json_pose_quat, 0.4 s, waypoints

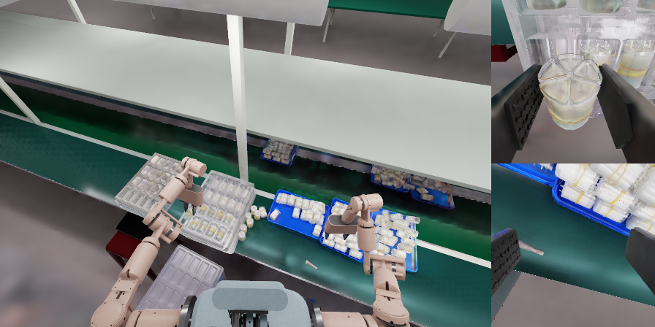R 417 -422 187, -1 -1 -100, -1 -100 1, 82. L 541 330 214, -24 11 -97, -36 -93 -1, 40. Camera -53 -9 1343, 63 3 -77, 2 -100 -3
{"right": {"position": [0.417, -0.422, 0.187], "rotation": [0.007, 1.000, -0.004, -0.005], "gripper": 0.082}, "left": {"position": [0.541, 0.330, 0.214], "rotation": [0.030, -0.974, 0.183, 0.129], "gripper": 0.040}}

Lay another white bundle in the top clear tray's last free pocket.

{"left": {"position": [0.531, 0.362, 0.208], "rotation": [0.030, -0.972, 0.179, 0.146], "gripper": 0.030}}
